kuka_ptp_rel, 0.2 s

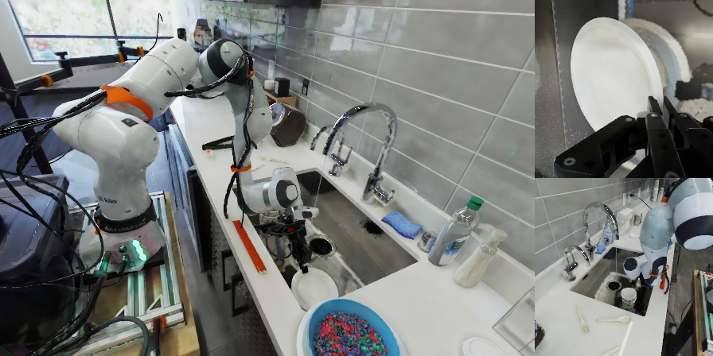R joints 39 63 -38 -126 -24 173 37, 475 -141 35, 3 -60 -80, -4 80 -60, 7. Camera 105 -601 774, 35 76 -55, 92 -39 5

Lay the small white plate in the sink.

PTP_REL {A1 -0.25, A2 -0.05, A3 0.17, A4 0.05, A5 0.56, A6 0.02, A7 -0.58}
GRIP(0.2)
